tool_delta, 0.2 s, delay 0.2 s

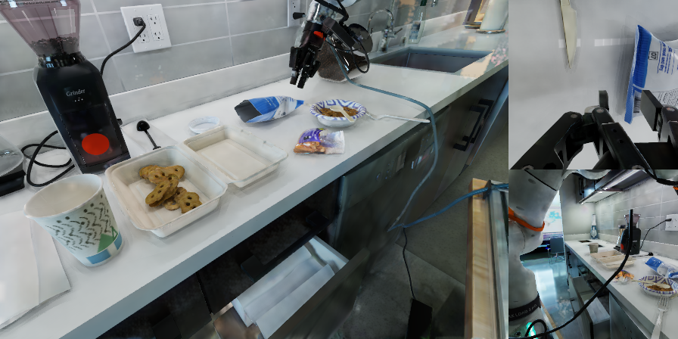R 123 229 821, -38 87 -30, -67 -49 -56, 34. Camera 303, -4 56 83, 100 8 0

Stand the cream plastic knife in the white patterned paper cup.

R542497485534502495501
